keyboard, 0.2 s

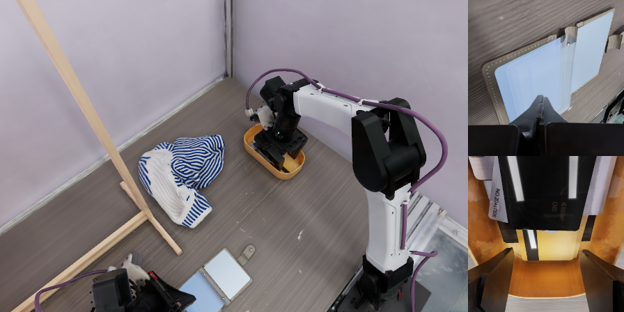R 149 726 457, -5 100 6, 74 0 67, 60. L -100 728 96, 42 74 53, 57 -66 48, 0. Camera 759, 0 84 54, 100 0 0

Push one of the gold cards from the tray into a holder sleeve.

R> x1
